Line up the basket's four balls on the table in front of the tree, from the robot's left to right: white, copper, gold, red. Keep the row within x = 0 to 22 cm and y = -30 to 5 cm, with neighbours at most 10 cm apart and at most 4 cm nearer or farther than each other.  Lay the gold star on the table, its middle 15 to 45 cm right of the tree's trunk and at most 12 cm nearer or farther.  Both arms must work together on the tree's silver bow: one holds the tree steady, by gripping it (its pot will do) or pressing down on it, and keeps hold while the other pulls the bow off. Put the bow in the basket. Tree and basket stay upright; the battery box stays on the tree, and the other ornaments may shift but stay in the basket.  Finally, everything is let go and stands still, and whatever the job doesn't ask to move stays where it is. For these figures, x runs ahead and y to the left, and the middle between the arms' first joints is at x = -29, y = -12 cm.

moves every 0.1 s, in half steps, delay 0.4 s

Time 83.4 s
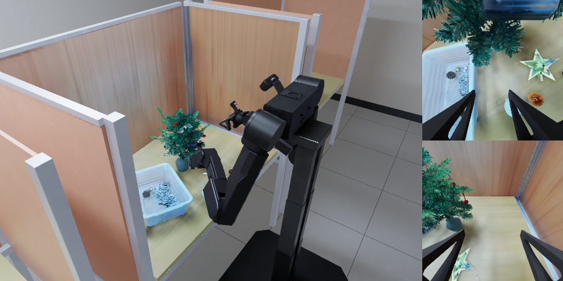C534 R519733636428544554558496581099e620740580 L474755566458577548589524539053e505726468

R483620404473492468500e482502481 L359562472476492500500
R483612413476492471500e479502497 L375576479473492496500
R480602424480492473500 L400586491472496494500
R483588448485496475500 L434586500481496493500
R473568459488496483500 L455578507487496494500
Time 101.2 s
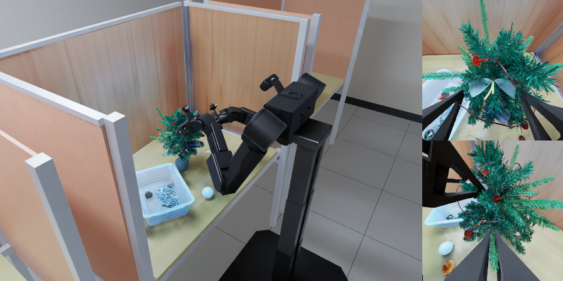C534 R488727616409537479477500597008e606728616 L466717599440558556564492577099e511730509

R502508501 L494508495
R502508501 L494508495
R503508499 L494508495
R502508501 L494508495
R502508501 L495508496
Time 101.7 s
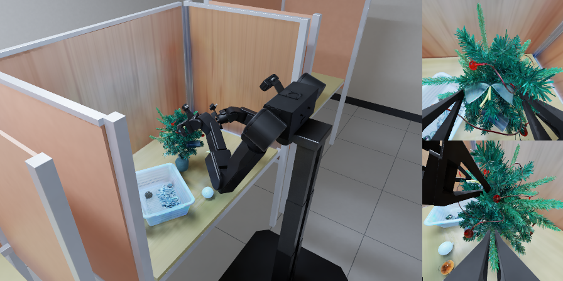C534 R488727616409537479477500597008e606728616 L465717601441557557565492576100e510729510

R502506501 L497508496
R502506501 L497508496
R502506501 L499508497
R502504501 L499508497
R502504501 L498504499
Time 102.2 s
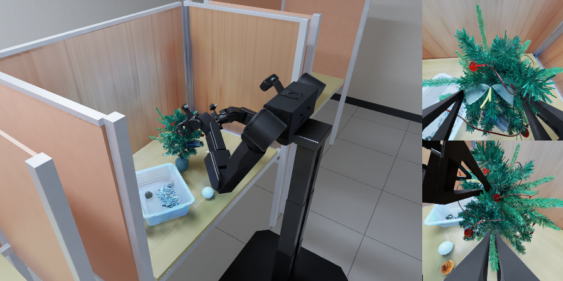C534 R488727616410537478477500597008e606728616 L464716601440556557565493575100e509728509

R502504501 L498504499
L498504499
L498504499
L499504497
L499504497
L499506497
L499506497
L501506498
L499506497
L498504499
L498502499
L498502499500498500474
L498502499500500500474
L500498500500500500487e494496499
L505494503503500499493
L507496503502502501493
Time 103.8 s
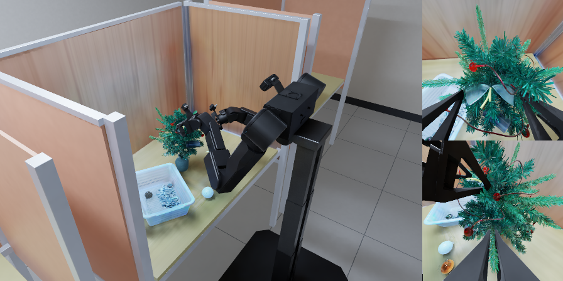C534 R488728616410538478477500597008e606728616 L464717601440557556565494575088e508728509

L505494504502502501493
L505494503
L505494503
L505494503
L505494503
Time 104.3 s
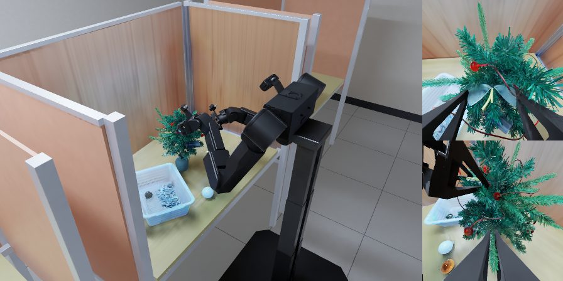C534 R488728616410538478477500597008e606727616 L463717601439557556564494576082e507728509

L505494503
L505494503
L505496504
L503496504
L503498504
L503496504
L503498504
L504498502
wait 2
L509490495
L517484488
L526474477
L531468471502500501504
R498496504 L542456467
R501496503 L536458461e497504483
R501496503 L522466466e496502485
R501496503 L511472472502498505500
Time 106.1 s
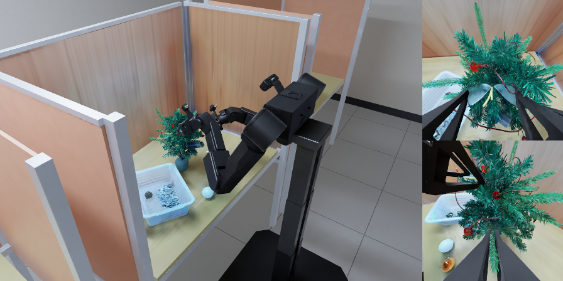C534 R488728616410538478476500597008e606727616 L467714597441559555565495576081e507728508

R501496503 L498488477501494503500
R501496503 L492496485
L491502487
L490502489
L490502489
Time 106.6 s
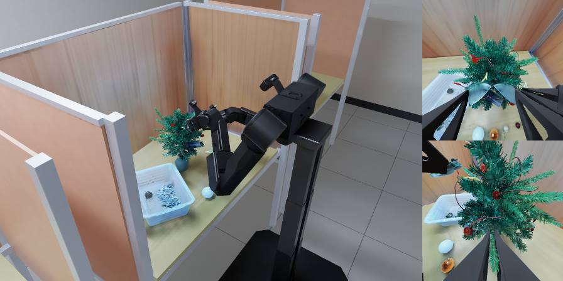C534 R488728616410538478476500597008e606727616 L475707593441557557567494574081e507728507

L490502489
L492502489
L493500492
L494500495
L495500497
hold
